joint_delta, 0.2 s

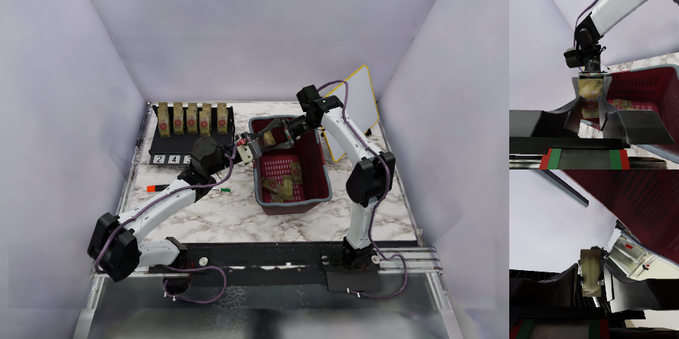R joints 21 113 110 -68 -65 77, 317 -6 298, -20 89 -40, -78 -39 -49, 51. L joints -38 71 50 28 27 27, 291 -2 335, 41 -91 10, -76 -40 -51, 31. Camera -170 39 957, 50 -1 -87, -1 -100 0

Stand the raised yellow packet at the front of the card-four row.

R474514525418495425501 L510482481487522490495
